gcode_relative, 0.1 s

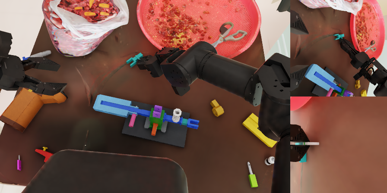R 627 17 23, 53 46 -71, -71 71 -7, 5. L 440 250 178, 37 -64 -67, -87 -50 0, 68. Camera 73 -45 819, 45 4 -89, 9 -100 0

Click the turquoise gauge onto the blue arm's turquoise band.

T1 G91 G1 X-5.6 Y-0.8 Z15.3 A-0.2 B0.8 C-0.4 S0.0
T2 G91 G1 X0.0 Y0.0 Z0.0 A0.0 B0.0 C0.0 S68.8
